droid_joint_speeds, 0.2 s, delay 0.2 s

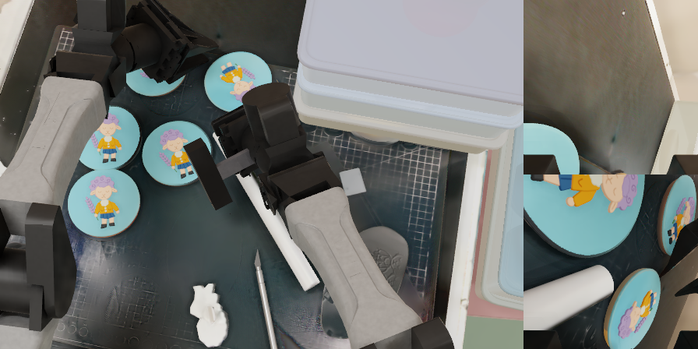R joints 32 146 117 -16 -6 -95, 574 77 26, 55 46 -70, 54 45 71, 30. L joints 4 151 126 -19 27 -57, 635 180 25, 66 -42 -62, 45 -45 77, 28. Camera 216 16 893, 28 5 -96, 19 -98 0

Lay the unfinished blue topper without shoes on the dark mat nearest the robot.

[0.00, 0.03, -0.01, 0.00, 0.00, 0.00, 0.60, 0.00, 0.02, -0.04, 0.06, 0.00, 0.00, 0.62]
